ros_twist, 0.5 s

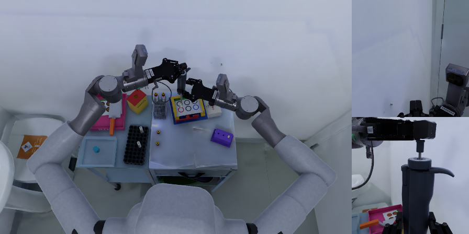R 529 -18 299, 34 94 1, 94 -34 2, 38. L 535 -23 422, 34 -94 -1, -94 -34 0, 0. Camera 30 -1 1134, 40 1 -92, 2 -100 0

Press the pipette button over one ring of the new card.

right_twist: {linear: {x: 0.000, y: 0.000, z: -0.001}, angular: {x: 0.00, y: 0.00, z: 0.00}}
right_gripper: {position: 0.000}
left_twist: {linear: {x: 0.003, y: 0.003, z: -0.035}, angular: {x: 0.00, y: -0.01, z: 0.00}}
left_gripper: {position: 0.000}
